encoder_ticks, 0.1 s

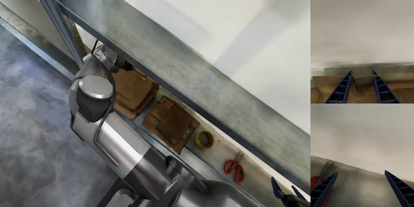R joints 19 -23 -34 -142 123 -72 70, 337 -327 124, 77 19 -60, 26 -97 2, 101. L joints -14 87 -37 -53 -32 -36 -28, 386 655 58, 64 2 -77, 3 -100 0, 41. Camera 8 333 735, 38 8 -92, 59 -79 18
2261,1791,1664,436,3452,1234,2845,101,1890,3043,1622,1445,1686,1638,1728,41

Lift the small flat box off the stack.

2261,1791,1664,436,3452,1234,2845,101,2038,3129,1661,1311,1772,1694,1748,42
